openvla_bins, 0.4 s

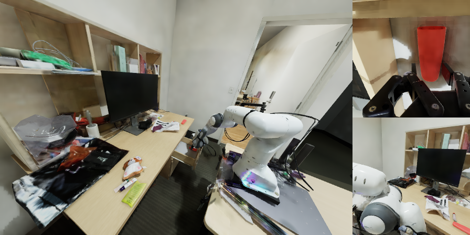R 213 400 1317, -18 74 65, -49 51 -71, 49. Camera 554, 12 -90 -42

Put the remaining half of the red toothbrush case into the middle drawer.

132 112 119 122 125 129 139
